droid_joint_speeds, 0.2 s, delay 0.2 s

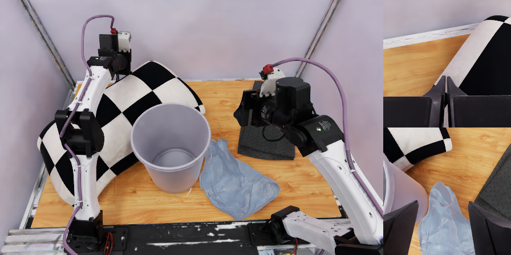R joints 22 61 74 -41 -1 11, 291 -182 317, 81 34 -48, 29 -94 -19, 64. L joints -6 134 133 -33 2 4, 631 239 200, 82 -13 -56, -17 -99 -3, 0. Camera -147 0 868, 57 -2 -82, -3 -100 1

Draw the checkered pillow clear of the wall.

[0.00, 0.00, 0.00, 0.00, 0.00, 0.00, 0.28, 0.04, -0.52, -0.68, -0.07, -0.14, -0.09, 1.00]
